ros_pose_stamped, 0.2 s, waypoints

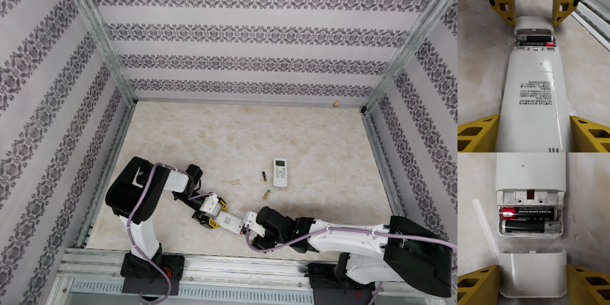R 119 -39 17, 17 44 -88, 93 -36 0, 52. L 172 95 12, -33 -78 -53, -92 39 0, 53. Camera -88 45 872, 53 3 -85, 5 -100 -1
right_pose: {position: {x: 0.1192, y: -0.0386, z: 0.0165}, orientation: {x: -0.800, y: -0.547, z: -0.204, w: 0.138}}
right_gripper: {position: 0.0522}
left_pose: {position: {x: 0.1719, y: 0.0946, z: 0.0121}, orientation: {x: 0.485, y: -0.727, z: 0.268, w: 0.405}}
left_gripper: {position: 0.0530}

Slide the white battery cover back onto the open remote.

right_pose: {position: {x: 0.1232, y: -0.0310, z: 0.0376}, orientation: {x: -0.805, y: -0.538, z: -0.189, w: 0.161}}
right_gripper: {position: 0.0377}
left_pose: {position: {x: 0.1756, y: 0.0974, z: 0.0084}, orientation: {x: 0.492, y: -0.733, z: 0.258, w: 0.393}}
left_gripper: {position: 0.0382}
